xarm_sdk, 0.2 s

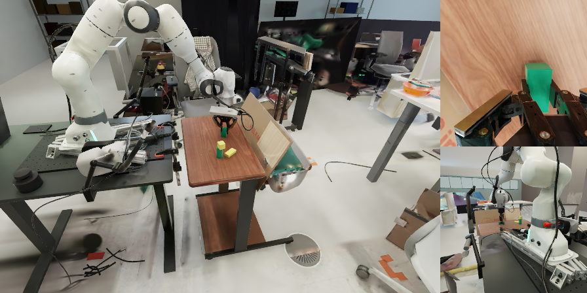R 624 76 23, 0 0 -100, -93 37 0, 30. Camera 433 -955 668, 13 80 -58, 99 -15 1
arm.set_servo_cartesian([623.6, 75.6, 23.4, 179.9, -0.2, -111.4])
arm.set_gripper_position(285)

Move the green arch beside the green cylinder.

arm.set_servo_cartesian([615.5, 67.5, 50.4, 179.9, -0.1, -115.1])
arm.set_gripper_position(2)
